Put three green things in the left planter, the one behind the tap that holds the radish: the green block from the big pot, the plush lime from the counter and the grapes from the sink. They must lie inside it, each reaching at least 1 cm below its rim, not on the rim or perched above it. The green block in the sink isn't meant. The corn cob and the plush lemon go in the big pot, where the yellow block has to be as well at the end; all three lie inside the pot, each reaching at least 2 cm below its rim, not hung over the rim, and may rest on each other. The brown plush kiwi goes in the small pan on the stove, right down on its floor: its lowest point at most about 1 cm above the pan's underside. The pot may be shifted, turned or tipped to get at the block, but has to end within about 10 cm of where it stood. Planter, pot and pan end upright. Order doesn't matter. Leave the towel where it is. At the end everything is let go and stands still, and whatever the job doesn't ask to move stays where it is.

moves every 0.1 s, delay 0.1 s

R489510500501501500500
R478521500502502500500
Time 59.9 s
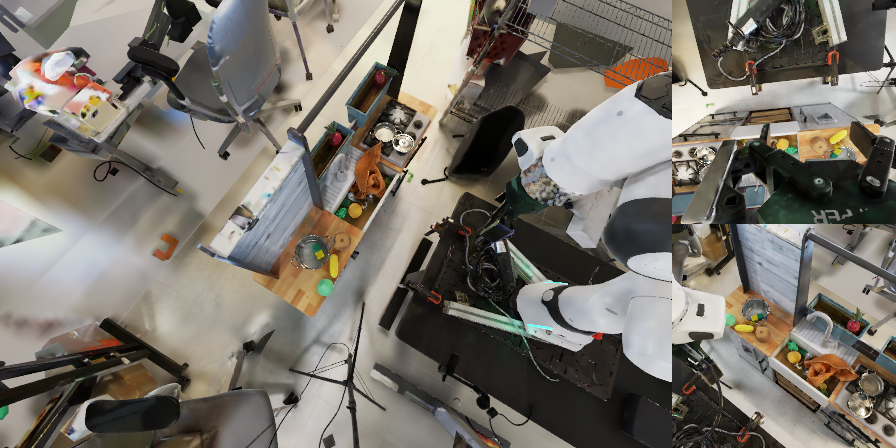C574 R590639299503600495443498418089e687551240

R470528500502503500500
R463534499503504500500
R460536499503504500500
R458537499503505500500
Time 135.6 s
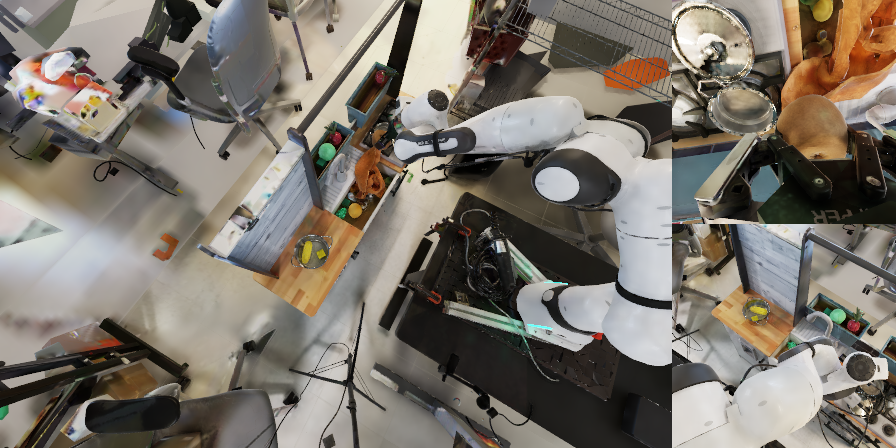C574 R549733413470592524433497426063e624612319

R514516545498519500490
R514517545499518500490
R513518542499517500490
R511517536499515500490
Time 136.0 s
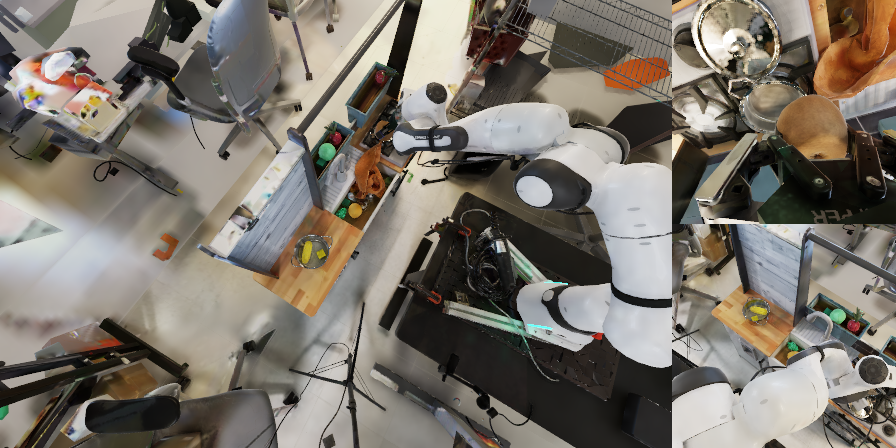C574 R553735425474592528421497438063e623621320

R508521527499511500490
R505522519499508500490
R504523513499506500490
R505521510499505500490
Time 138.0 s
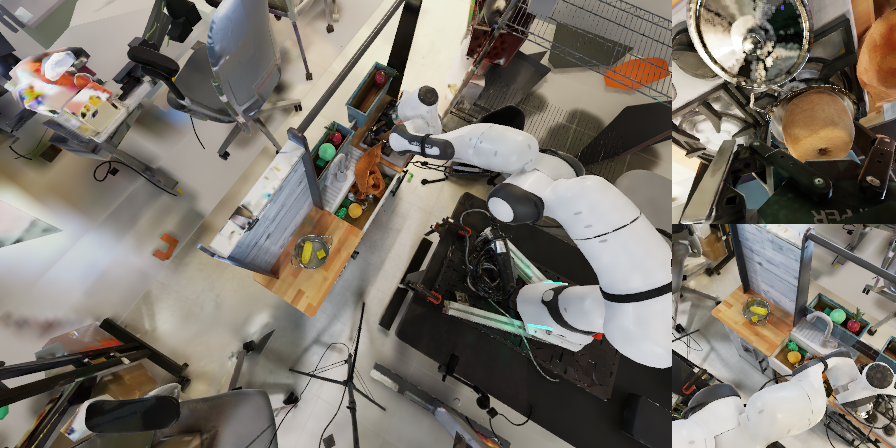C574 R555747434478593530415497447089e623643320

hold
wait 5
R500487498
R500474498
R496467485500496498500
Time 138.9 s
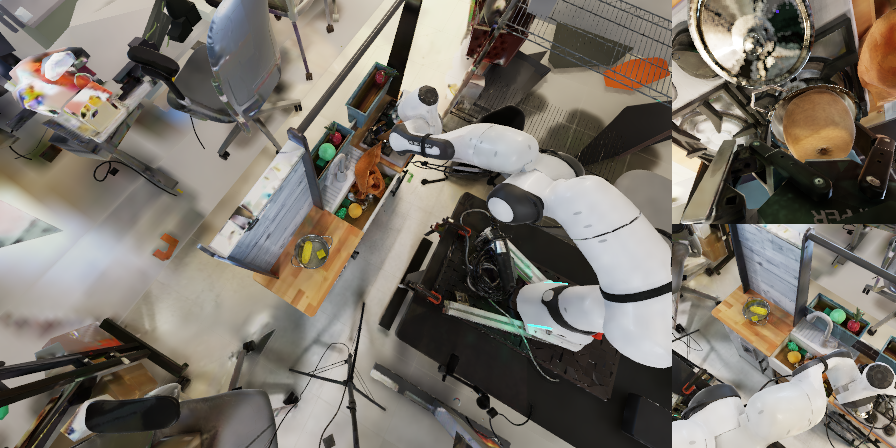C574 R555746434478593530415497448089e623642320

R492463472500493497500
R489463459500489495500
R487469448500485493500
R489474442500483492500
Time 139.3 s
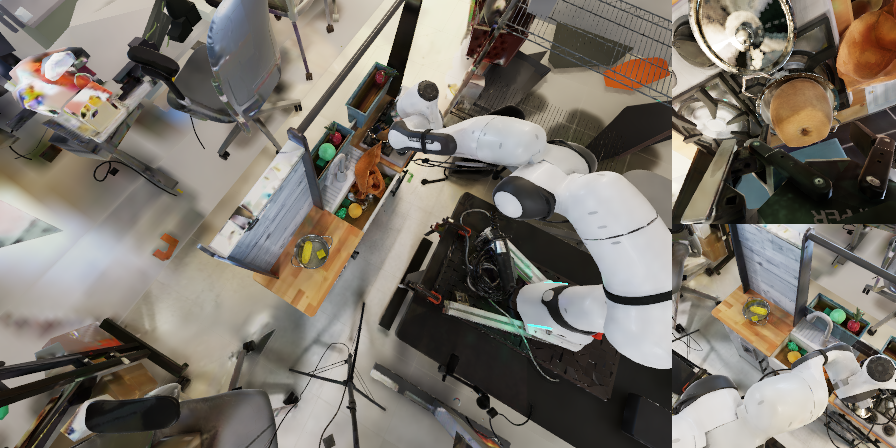C574 R551739430478593529417498444089e621632319

R491478440501482492500
R497482453501486494500
R498485453501485493500
R497487452501483493500
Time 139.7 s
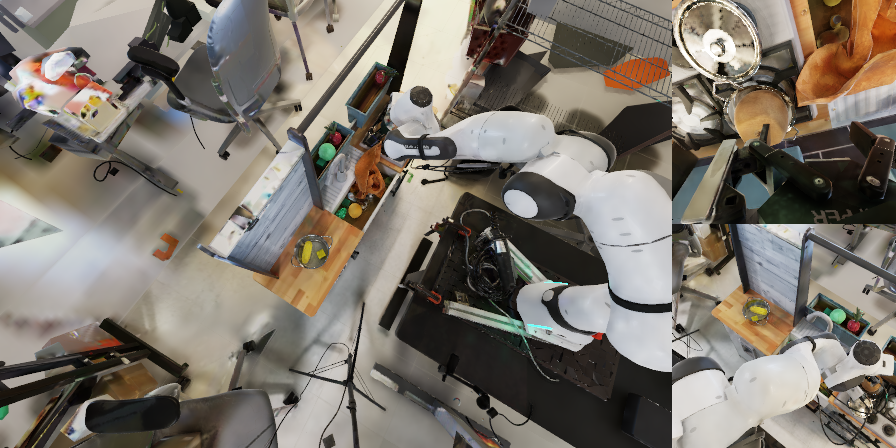C574 R546736417480595526425503434089e617619316

R496489453502482493500
R492491449502480492500
R490492446502478492500
R492492453502481493500
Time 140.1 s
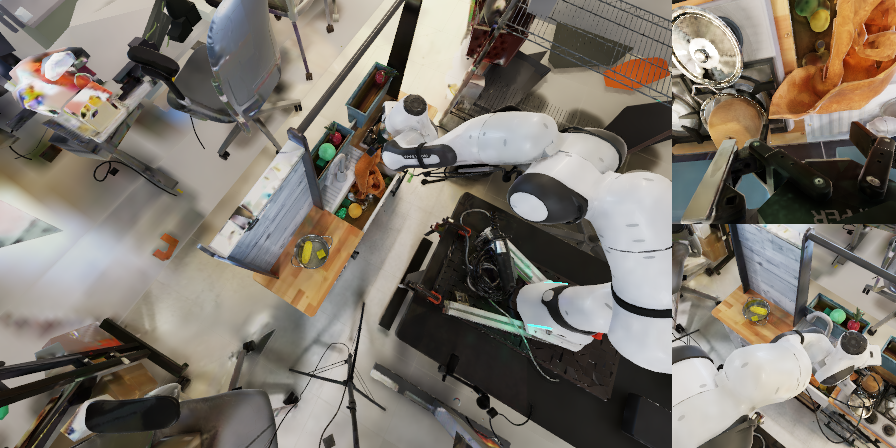C574 R543736404484596523439508422089e614612312

R492494453502480493500
R492496452502478492500
R495495459502481493500
R493497457502480493495
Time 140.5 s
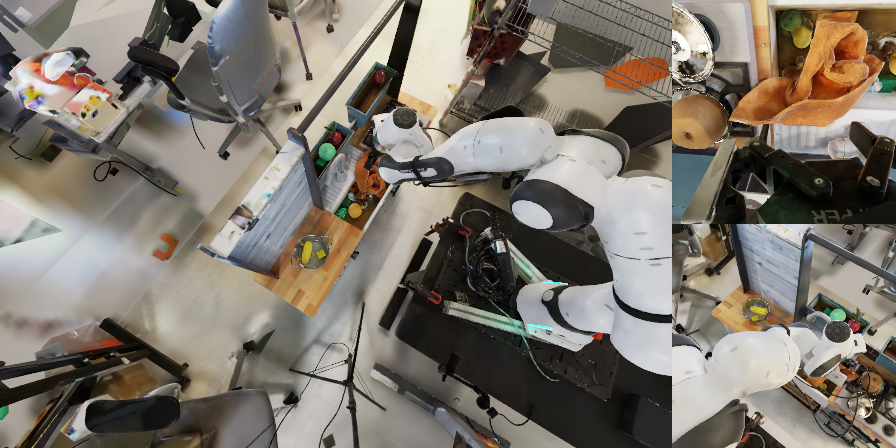C574 R538738392487597520454513412089e611609308

R493499456502478492495
R495498462502481493495
R494500460502480492500
R494502458501479491500
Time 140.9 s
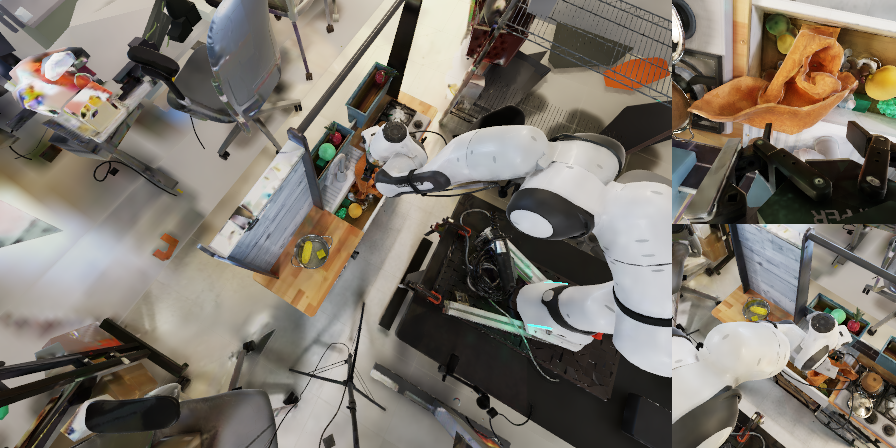C574 R535741383490598519468515407084e608608305

R496500464501481492500
R495503462501480492500
R494507460501479491500
R496506465501481492500
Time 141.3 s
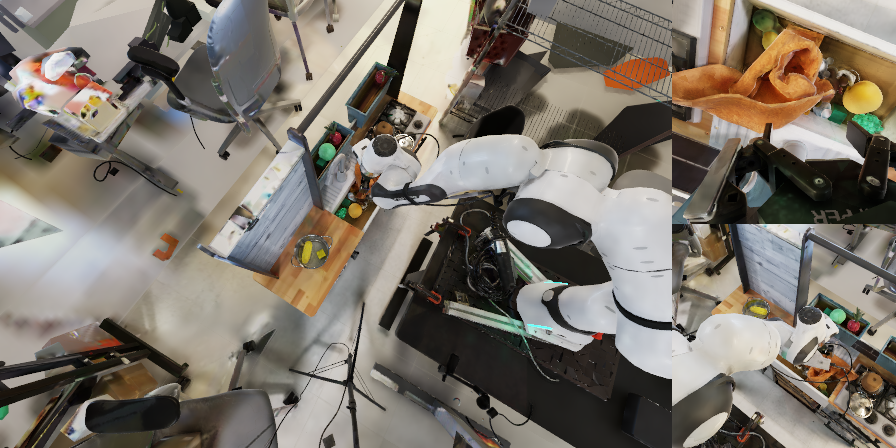C574 R531744371494598518487518402084e604609301

R494511463501480492500
R493515463502479492500
R494515466502481492500
R493518467501481492500
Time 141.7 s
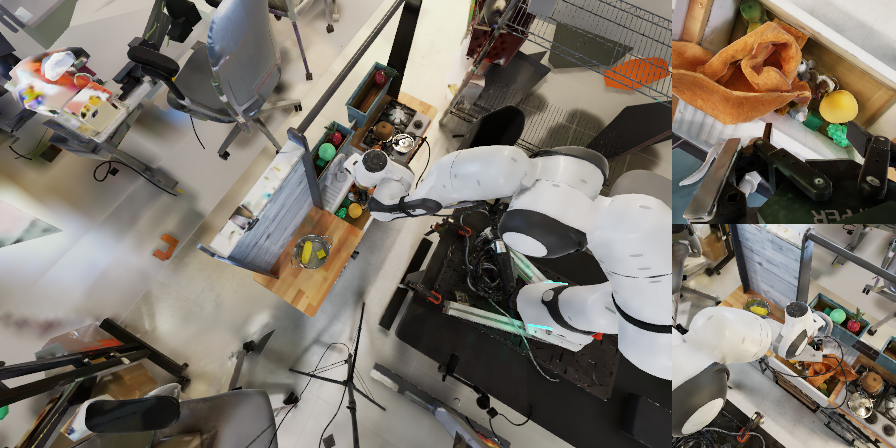C574 R528748362498598518503518402084e602610298

R493517470501483493500
R492516476501484494500
R491513481502486495500
R493508489502489496500
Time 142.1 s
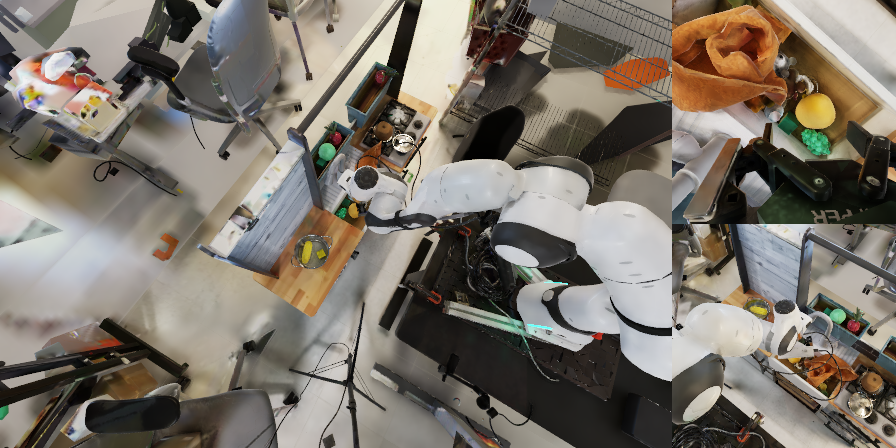C574 R526754352502598518517517403084e598613295

R494507493502490497500
R495507495501491497500
R496507496501491497500
R496507496501492498500
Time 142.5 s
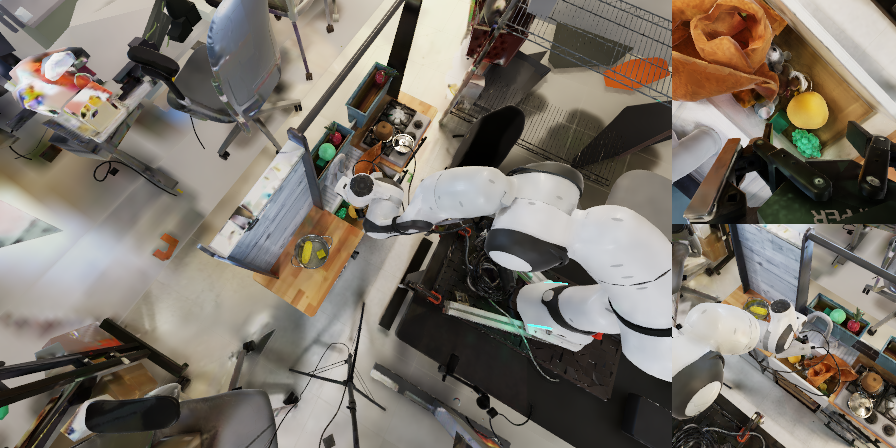C574 R525758349504598518524517404084e597616293

R495507495501492498500
R495506494501492498500
R494506494501492498500
R494504495501493498500
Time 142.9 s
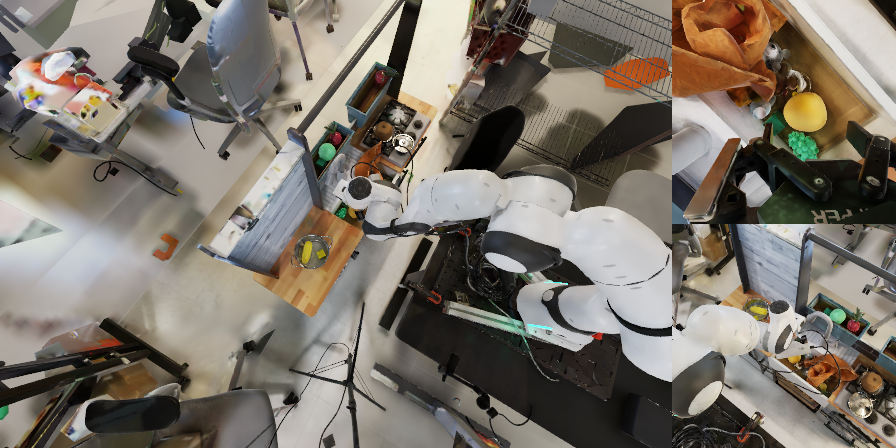C574 R525761348504598519528517405084e596618293

R495501496501494499500
R496499498501495499500
R497497499501495499500
R497497499501496499500
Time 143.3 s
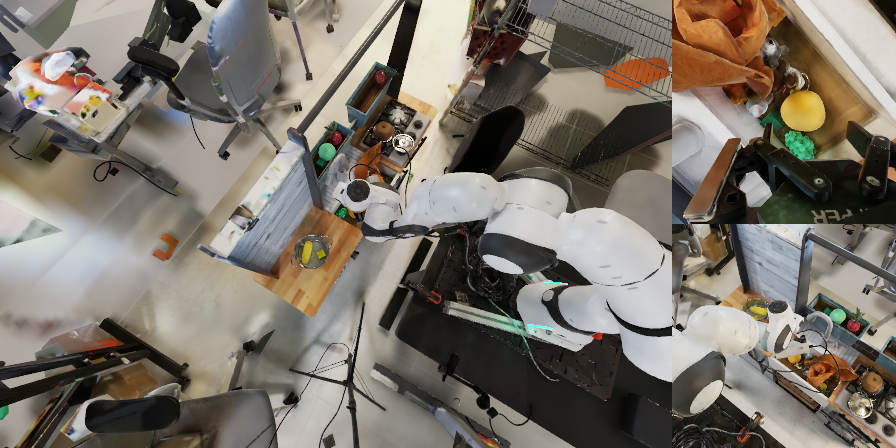C574 R524762348505598519529517406084e596620292

R497497499501496499500
R498497498501497500500
R499498498
R500498499
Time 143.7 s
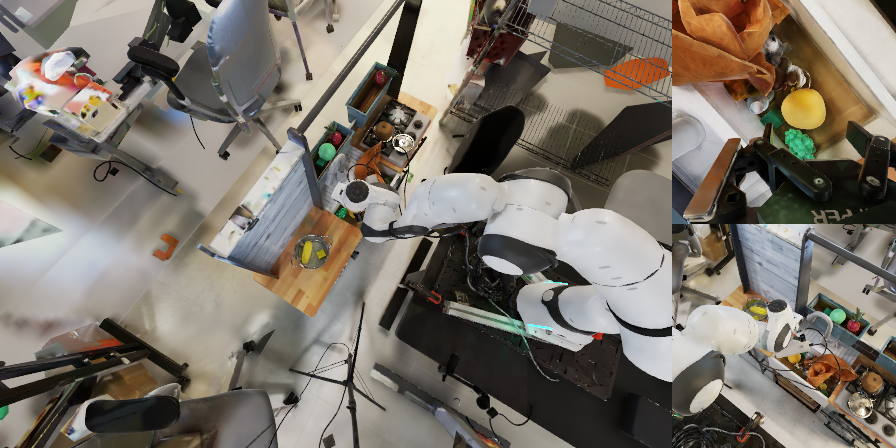C574 R523762347505598520532517407084e595620292

hold
R501498500
hold
hold
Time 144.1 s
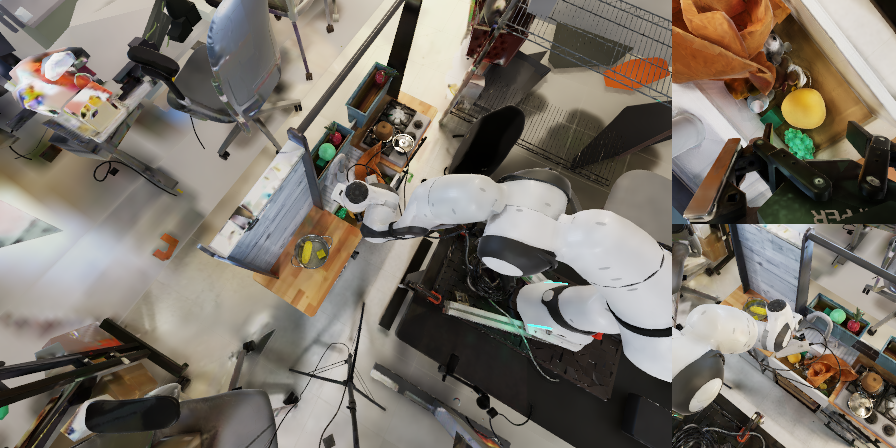C574 R523762348505598520532517407084e595620292

hold
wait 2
R501499499
R502499499
R502499499
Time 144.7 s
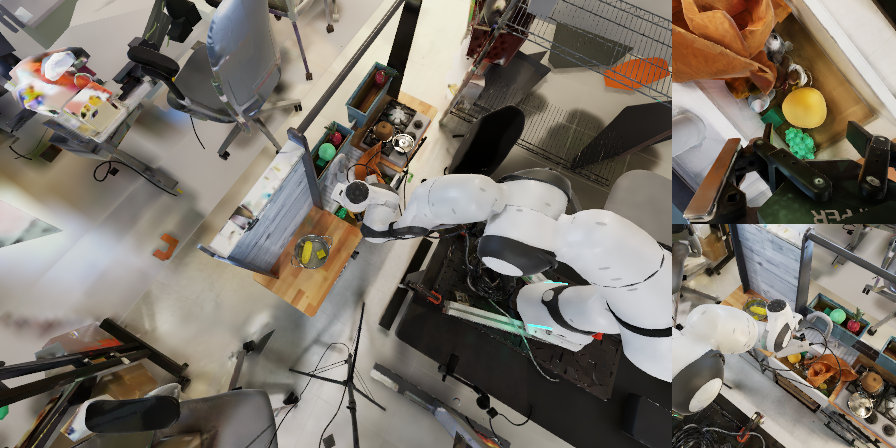C574 R523762348504598520532518407084e595619292

R502499499
hold
hold
hold
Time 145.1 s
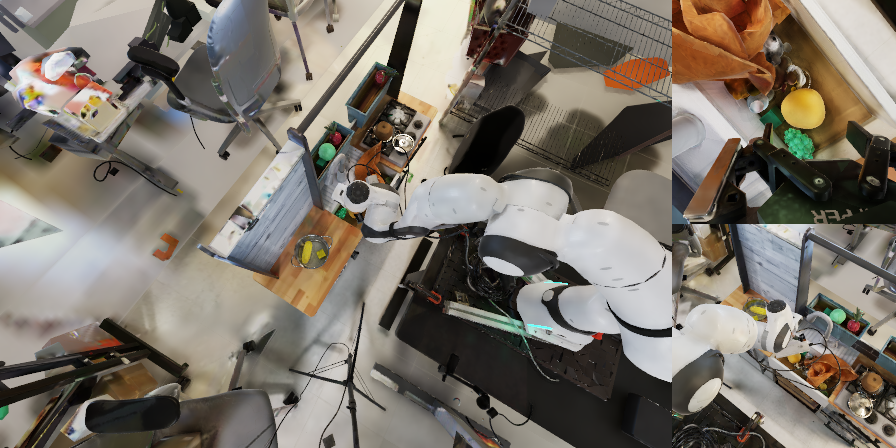C574 R524761347504598520532518407084e595619292

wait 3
R497515504
R495529508
R494531509
R494538510
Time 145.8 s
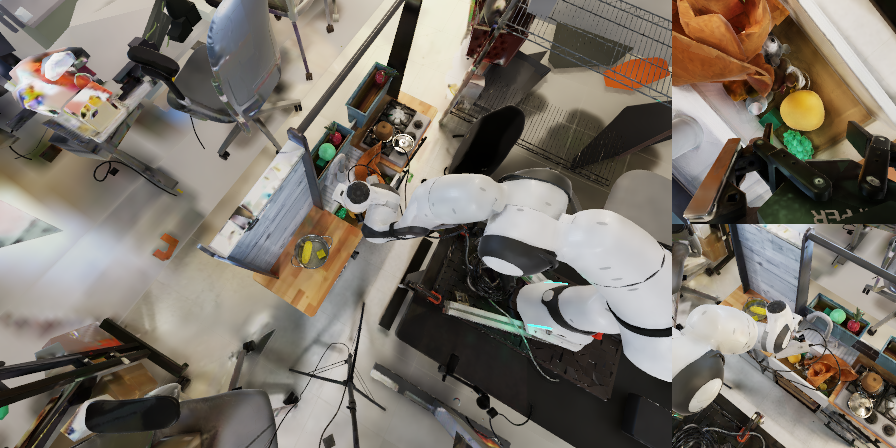C574 R524763347505598520532517407084e595620292

R494541510
R494539509
R494536509
R493530508
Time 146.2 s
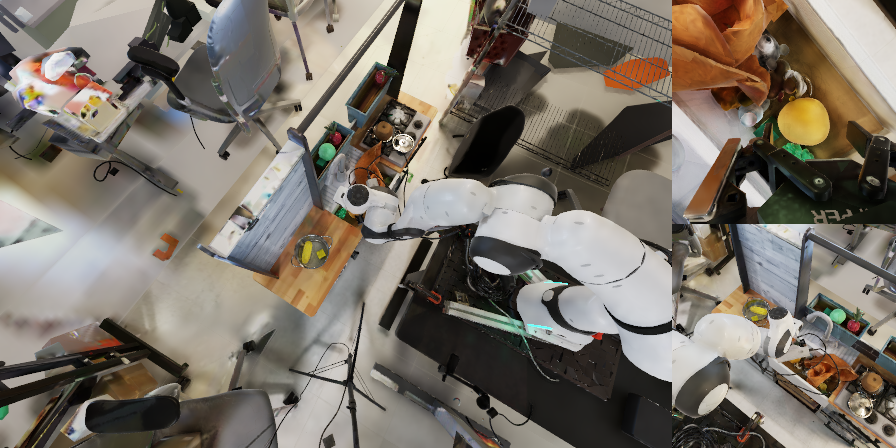C574 R526773349505598520532517407084e595629293

R492526508
R492521507
R492518507
R493516506
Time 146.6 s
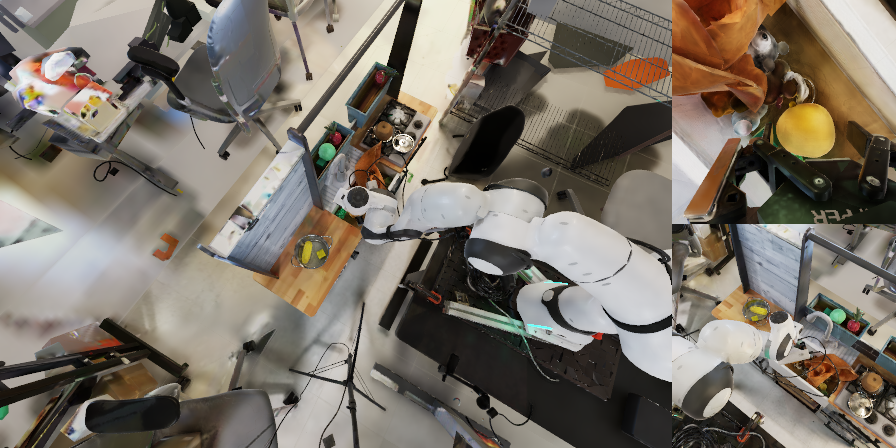C574 R526777349505598520532517407084e596634293

R494515506
R494513505
R494511504
R494509504
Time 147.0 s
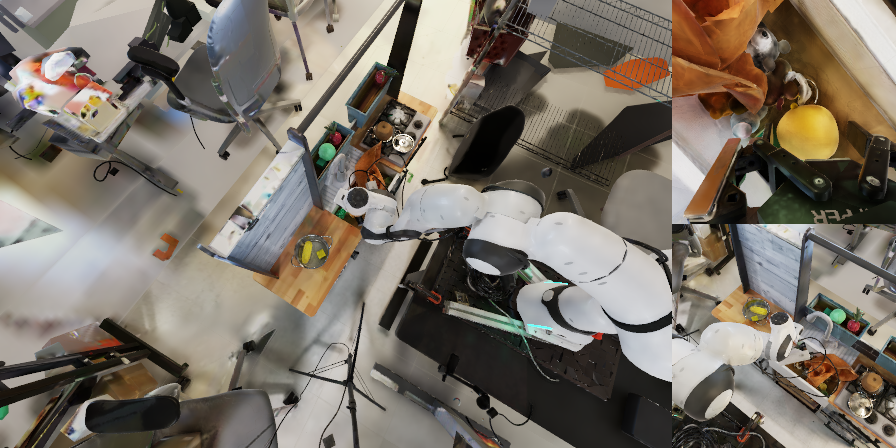C574 R526779350505598520532518407084e596636293

R495508503
R495508503
R495506503
R494504503500499501460
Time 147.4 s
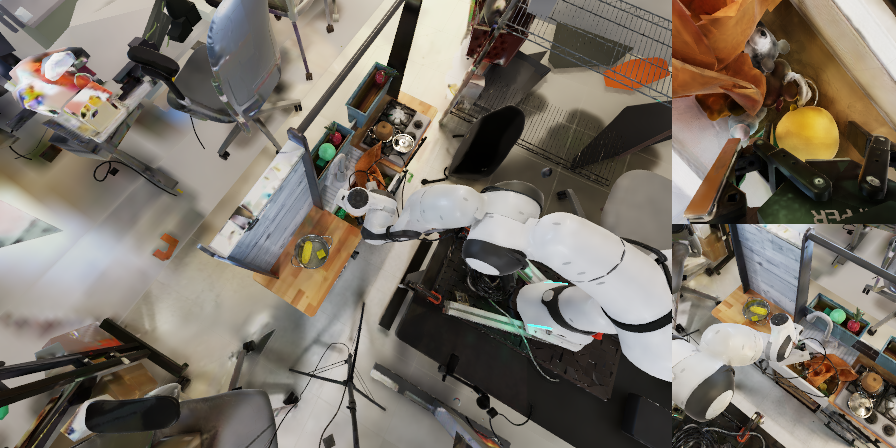C574 R526780350505598520532517407084e596637293

R494503503500499501460
R494502503500500501460
R496502502500500500460
R498502500499500500460
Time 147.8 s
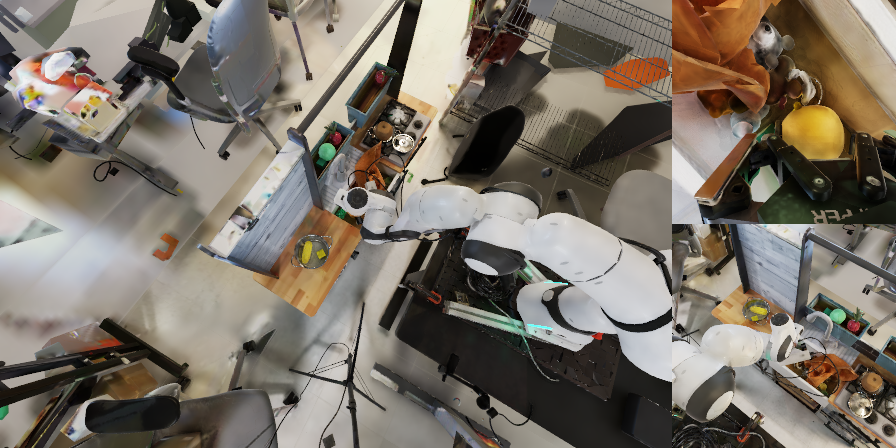C574 R524780351504598521533518407057e596638294

R500502499499500500460
R502502498499501499460
R502501498499501499460
R502501498
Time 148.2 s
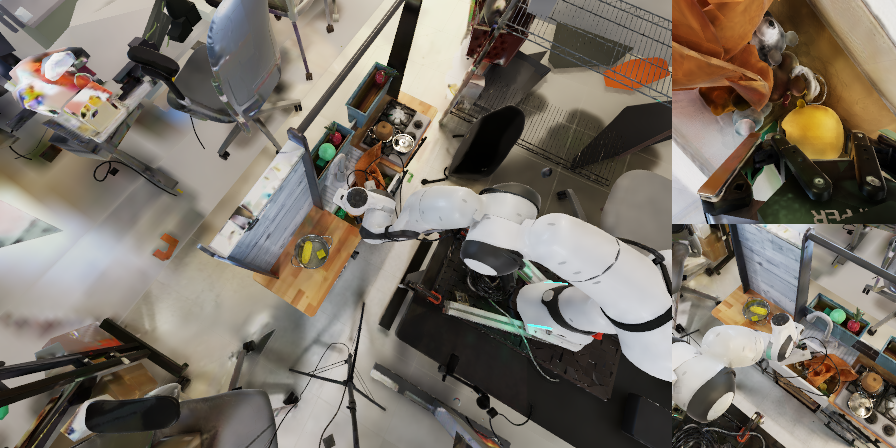C574 R524780351504598521533518407057e596639293

R502501498
R502501498
R502501498
R502492495
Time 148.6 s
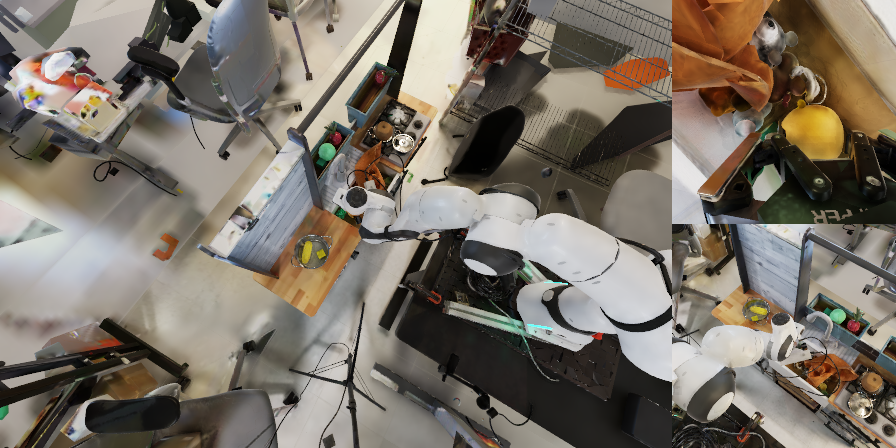C574 R524780351504598520532518407057e596639293

R503484493
R502468490
R501452487
R500432483
R501418480
R505433481
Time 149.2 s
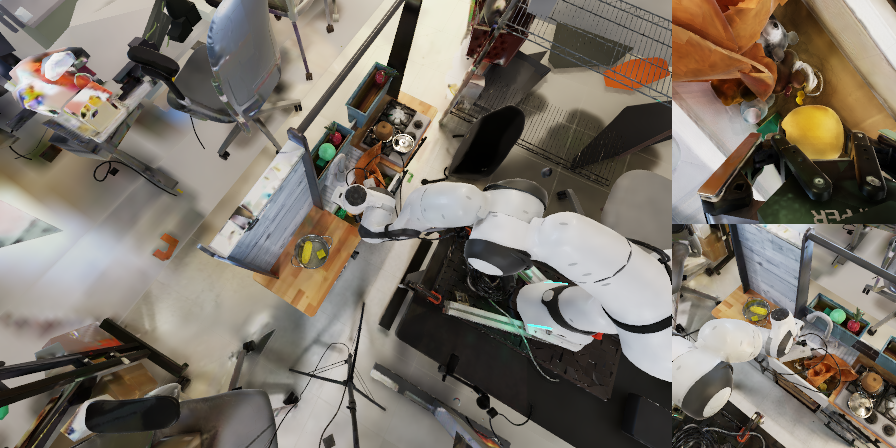C574 R521769350503598520533518407057e595629293

R509432479
R512431478
R513447481
R513461484
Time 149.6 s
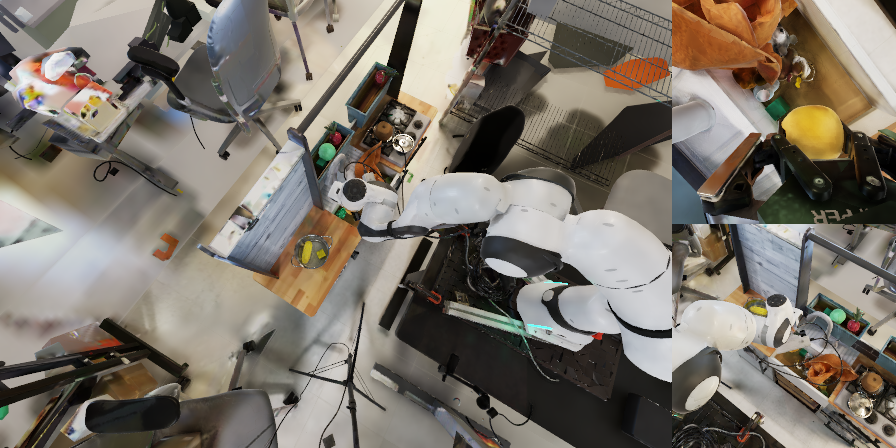C574 R520755347503598520534518408057e595616291

R513476487
R512486490
R510490492
R508491493
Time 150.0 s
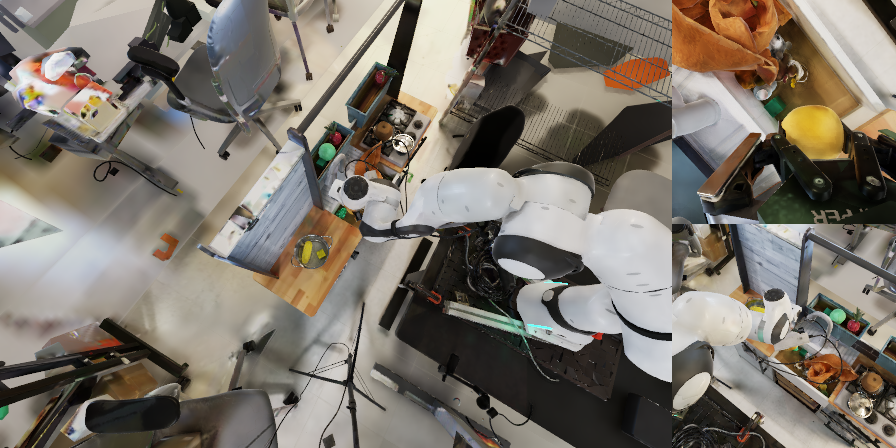C574 R522749345504598519534517407057e596609290

R507493495
R506497496
R504500499
R501503501
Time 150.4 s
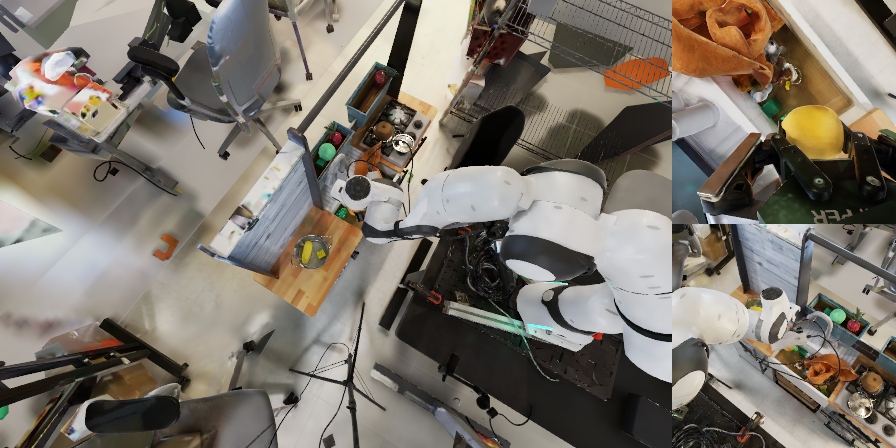C574 R523746343505598519532516407057e597605289

R500503503
R499503504
R498502504
R498502504
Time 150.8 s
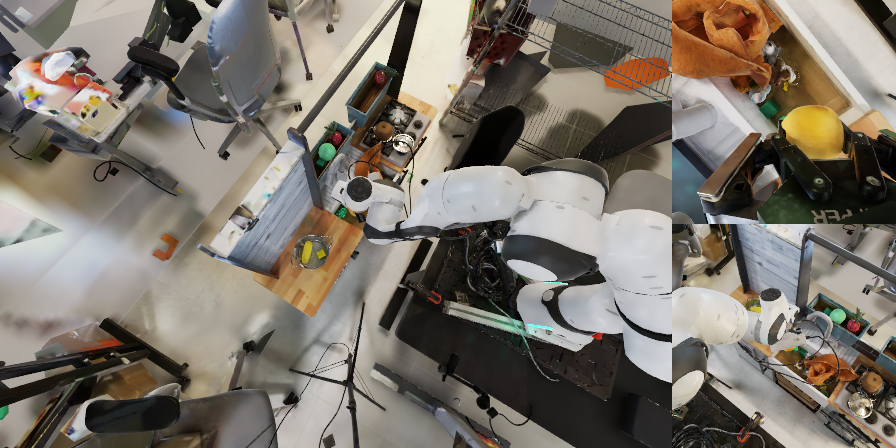C574 R524747343505598519532517407057e597605289

R498502503
R498502503
R498502502
R497502502
